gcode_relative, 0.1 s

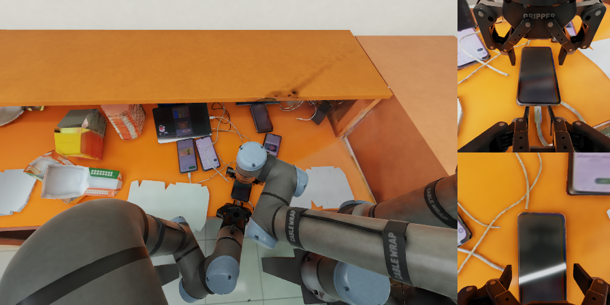R 340 -107 30, 14 -5 -99, -31 -95 0, 87. L 244 -75 23, 70 -23 -67, -31 -95 0, 28. Camera 71 -7 759, 48 -5 -87, -6 -100 3

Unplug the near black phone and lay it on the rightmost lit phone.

T1 G91 G1 X-0.2 Y-0.4 Z-3.0 A0.0 B0.0 C0.0 S87.6
T2 G91 G1 X0.7 Y-0.3 Z-0.6 A0.0 B0.0 C0.0 S28.2
